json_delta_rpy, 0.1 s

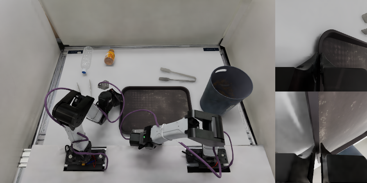R 117 -86 14, 49 -16 -86, 87 -1 50, 7. L 349 138 24, 87 -29 -41, 3 -79 62, 8. Camera -179 21 945, 52 2 -86, 0 -100 -2

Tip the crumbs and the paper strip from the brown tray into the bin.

{"right": {"grip": 0.00}, "left": {"grip": 0.00}}
